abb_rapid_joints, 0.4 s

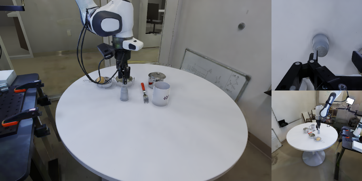R joints -1 33 3 -122 -6 155 9, 564 28 96, -1 0 -100, 3 100 0, 66. Camera 328 -597 455, 38 76 -53, 91 -42 4
MoveAbsJ [-1.2,33.2,3.3,-122.0,-5.9,155.1,8.9], vmax, fine, tool0;
g_MoveTo 66.1;

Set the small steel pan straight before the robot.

MoveAbsJ [7.0,25.2,2.8,-131.1,-5.3,156.1,21.9], vmax, fine, tool0;
g_MoveTo 65.7;
